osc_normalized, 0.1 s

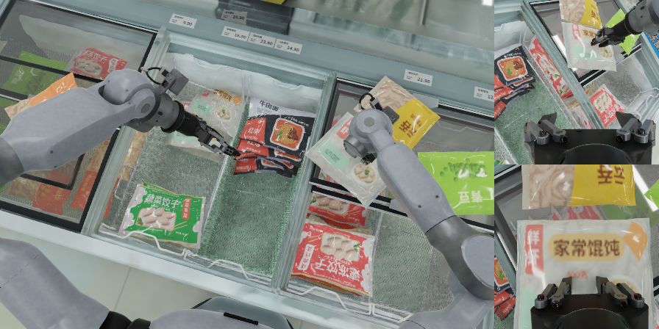R 625 -203 98, 21 -11 -97, -50 -86 -1, 36. L 489 130 282, 11 -65 -75, -55 -66 50, 90. Camera 101 -14 1254, 34 9 -94, 25 -97 0

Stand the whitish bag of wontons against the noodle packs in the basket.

[-0.030, 0.030, 0.079, 0.015, -0.020, 0.053, 1.00, 0.000, 0.000, 0.000, 0.000, 0.000, 0.000, -1.00]
